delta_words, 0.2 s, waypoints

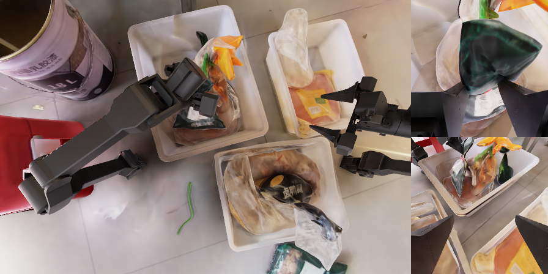R 325 436 115, -69 65 32, 41 -1 91, 86. L -18 515 186, 31 84 44, 93 -17 -33, 34. Camera 723, 4 99 11, 100 -4 0

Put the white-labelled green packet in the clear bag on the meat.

R right 0 L left 1 down 10 tipnear 1 tipleft 2 close 34
